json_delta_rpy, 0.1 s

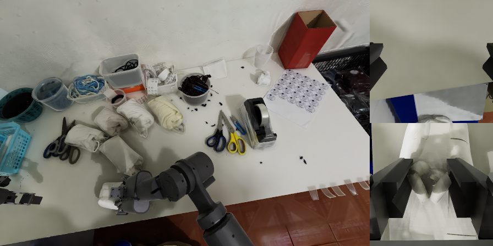R 442 122 75, -4 63 -77, 100 9 1, 30. L 405 427 96, -2 1 -100, 4 -100 -1, 78. Camera 415 -149 651, 47 12 -87, 9 -99 -9

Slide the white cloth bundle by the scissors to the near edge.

{"right": {"position": {"x": -0.3, "y": 5.9, "z": 0.2}, "grip": 0.00}}
